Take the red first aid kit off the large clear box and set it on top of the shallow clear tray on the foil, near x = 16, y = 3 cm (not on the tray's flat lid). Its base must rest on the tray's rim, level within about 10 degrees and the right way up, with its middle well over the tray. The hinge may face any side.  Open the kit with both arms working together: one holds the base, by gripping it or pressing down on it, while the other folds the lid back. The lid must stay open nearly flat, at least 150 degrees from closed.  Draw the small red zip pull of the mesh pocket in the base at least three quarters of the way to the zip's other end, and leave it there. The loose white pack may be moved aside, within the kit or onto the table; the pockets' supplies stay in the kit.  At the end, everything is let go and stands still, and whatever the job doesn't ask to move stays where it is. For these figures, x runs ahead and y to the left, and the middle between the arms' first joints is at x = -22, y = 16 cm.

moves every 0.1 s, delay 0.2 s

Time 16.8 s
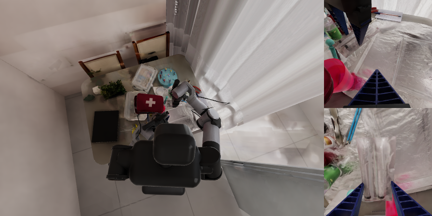C572 R523792356494600502499501400053e568715302 L515789328564555553564500423000e430751240

R499498501
R499498502
R499498502
R499498501
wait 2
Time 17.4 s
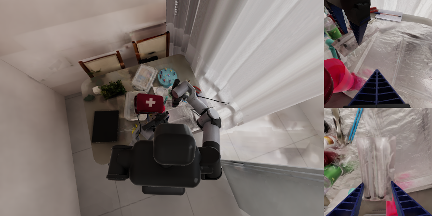C572 R522791356494600502499502400053e568715302 L515789328564555553564500423000e430751240

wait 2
R502499495500499500500 L498497496
R503499491500497500500 L496494492501500499500
R505498478500495499500 L491488482502500497500
R507497468500493499500 L486483474503500496500
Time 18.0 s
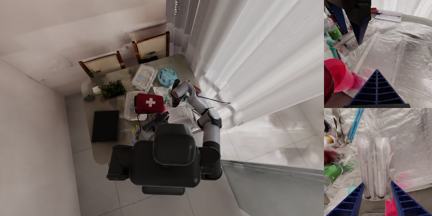C572 R523791355494600502500502400053e572716301 L514787327564555554564500423000e427750237

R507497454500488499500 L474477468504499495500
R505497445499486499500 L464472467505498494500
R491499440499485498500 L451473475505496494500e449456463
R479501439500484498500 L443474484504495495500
